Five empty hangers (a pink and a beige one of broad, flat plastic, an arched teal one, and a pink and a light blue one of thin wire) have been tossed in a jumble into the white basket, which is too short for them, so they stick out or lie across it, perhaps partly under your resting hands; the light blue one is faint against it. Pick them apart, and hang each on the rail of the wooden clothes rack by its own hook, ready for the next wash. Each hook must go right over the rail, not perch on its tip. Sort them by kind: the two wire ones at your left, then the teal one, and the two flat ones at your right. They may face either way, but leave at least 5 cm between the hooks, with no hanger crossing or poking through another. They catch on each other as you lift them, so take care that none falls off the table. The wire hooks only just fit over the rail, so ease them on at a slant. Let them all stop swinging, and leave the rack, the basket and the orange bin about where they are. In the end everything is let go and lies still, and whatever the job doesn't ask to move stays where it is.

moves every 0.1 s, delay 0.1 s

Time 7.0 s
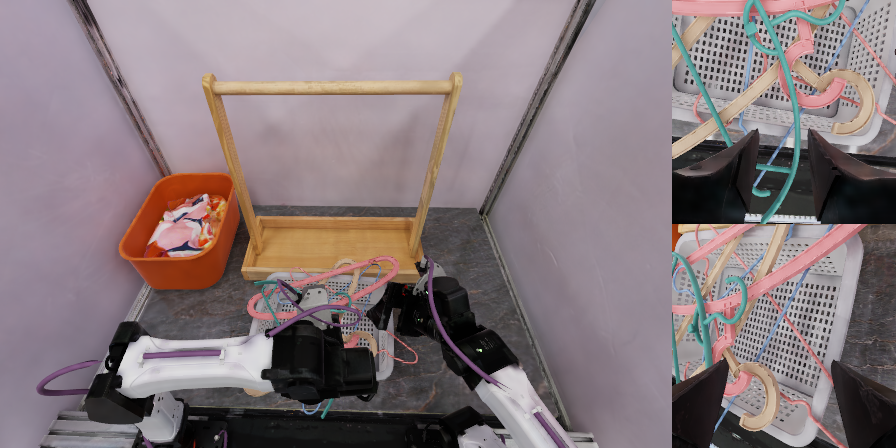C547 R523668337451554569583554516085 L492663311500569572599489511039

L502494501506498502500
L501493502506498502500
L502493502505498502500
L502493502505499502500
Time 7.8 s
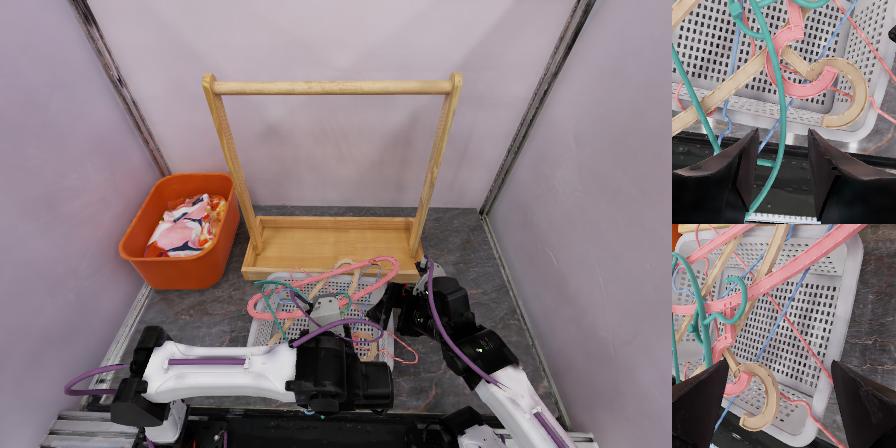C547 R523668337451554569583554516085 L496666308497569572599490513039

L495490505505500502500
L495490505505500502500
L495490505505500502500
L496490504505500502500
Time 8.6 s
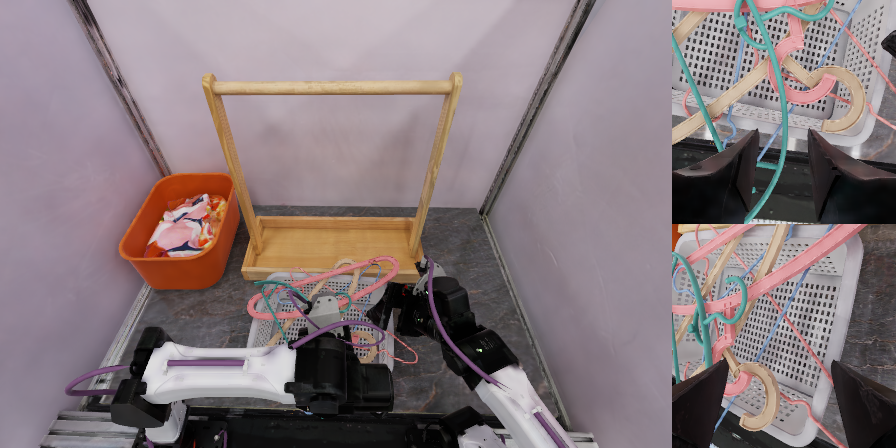C547 R523668337451554569583554516085 L495663310496565576599491512039

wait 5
L504508503500500498500
L508515506501501495500
L508524507501501496500
L506527507501501497500
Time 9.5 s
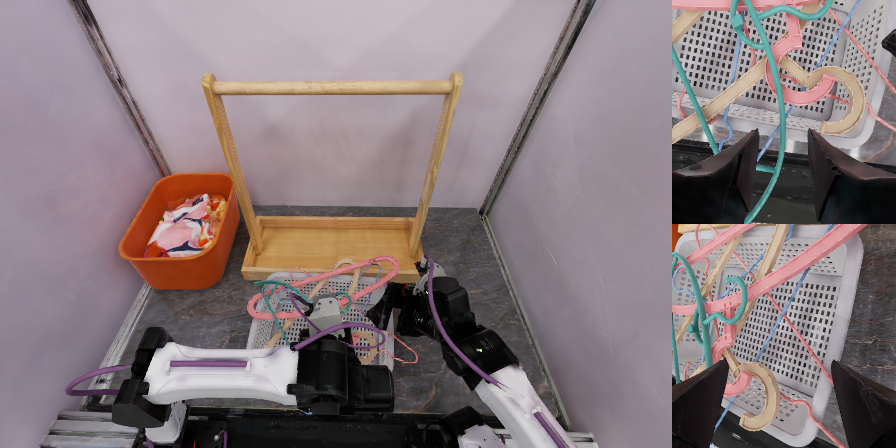C547 R523668337451554569583554516085 L496668310496565576599491512039

L506522508501501497500
L504520508
L502519508501501499500
L501519507501501500500
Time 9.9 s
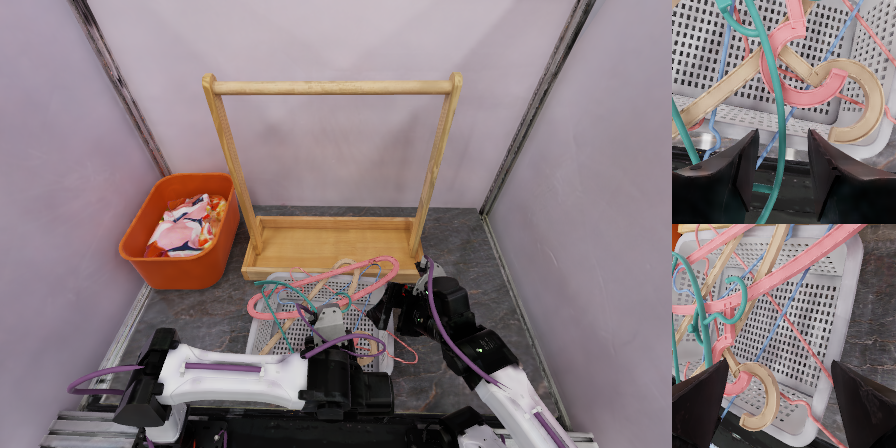C547 R523668337451554569583554516085 L497676311497565576599491512039

L500511503500501500500
L499505500
L499501500499500501462
L498501500499500501462
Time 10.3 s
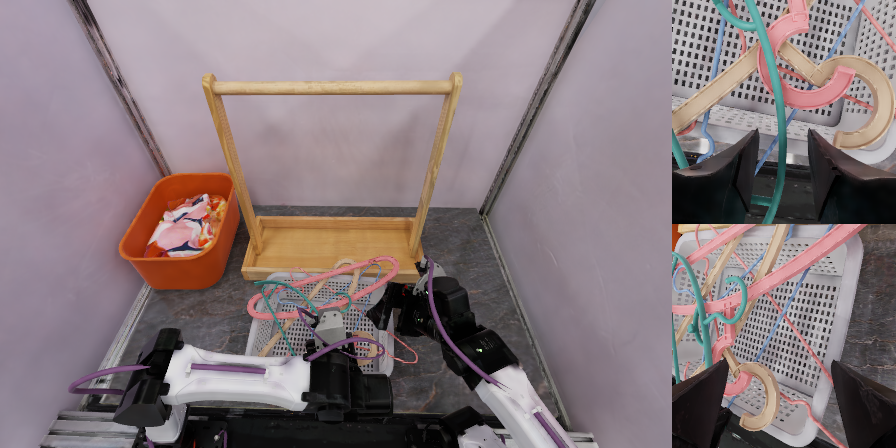C547 R523668337451554569583554516085 L497679311497565576599490512025

L498501501500500501476
L498501500499500501495
L498501500499500501495
L498501501499500501495
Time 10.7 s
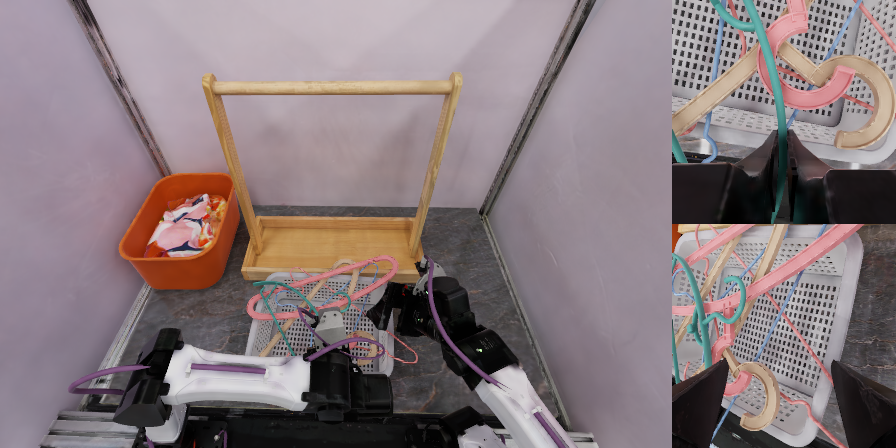C547 R523668337451554569583554516085 L497679311497565576599491512006

L494490502
L490478503500500502495
L490471503500500501495
L493465502
L493460502501500497495
L491456501501500497495
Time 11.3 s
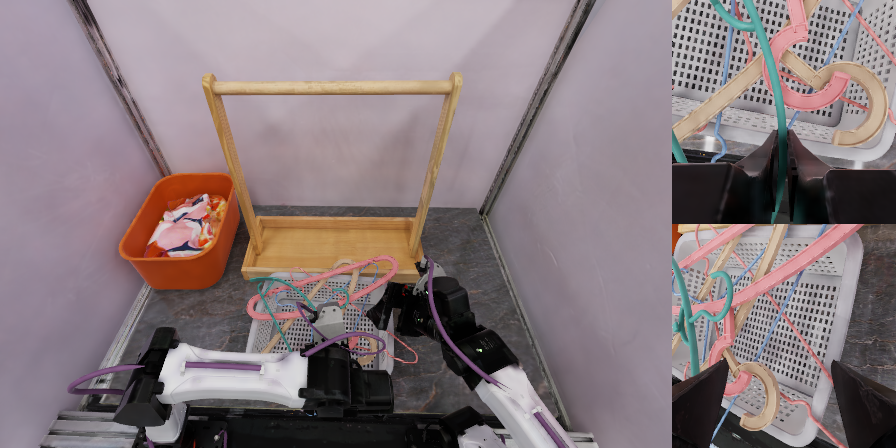C547 R523668337451554569583554516085 L496672311496565576599492512006

L495459501
L498463500
L500469499500500497495
L500476498499501498495
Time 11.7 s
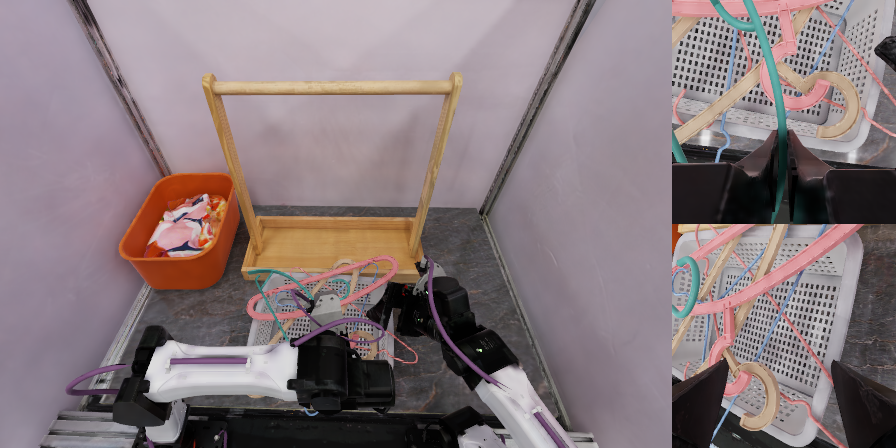C547 R523668337451554569583554516085 L497662311499565576599488512006

L499486499
L499494499
hold
hold
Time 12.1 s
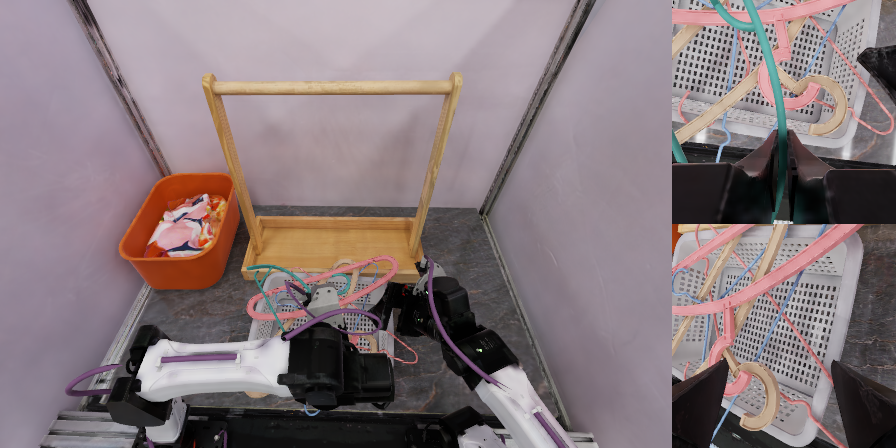C547 R523668337451554569583554516085 L497658311499565576598487512006

hold
L501499499
L501499499
hold
hold
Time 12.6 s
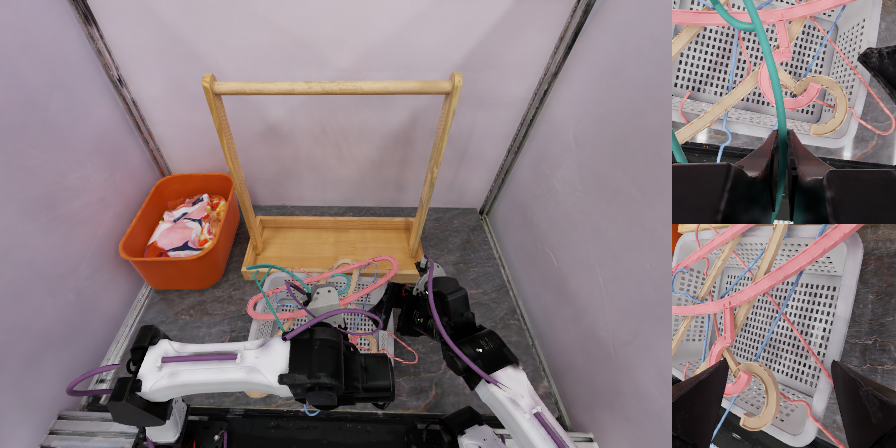C547 R523668337451554569583554516085 L497658311499565576598487512006

hold
hold
hold
hold
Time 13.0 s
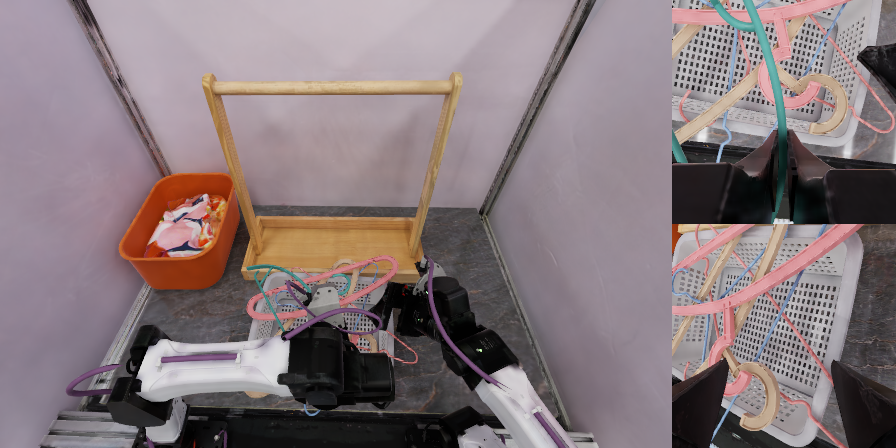C547 R523668337451554569583554516085 L497658311499565576599488512006

hold
hold
L504490507502501494495
L508480515503504489495
L511468522503505482495
